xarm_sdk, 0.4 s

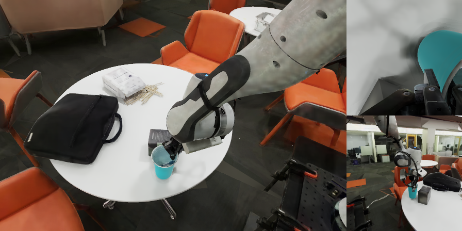R 578 78 90, 11 19 -98, 49 84 22, 9. Camera 396 462 739, 32 -62 -71, -85 -52 7
arm.set_servo_cartesian([578.1, 77.6, 90.1, 167.3, -0.3, 149.8])
arm.set_gripper_position(83)

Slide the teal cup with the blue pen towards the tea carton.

arm.set_servo_cartesian([575.5, 77.7, 91.8, 167.2, -0.4, 150.0])
arm.set_gripper_position(85)
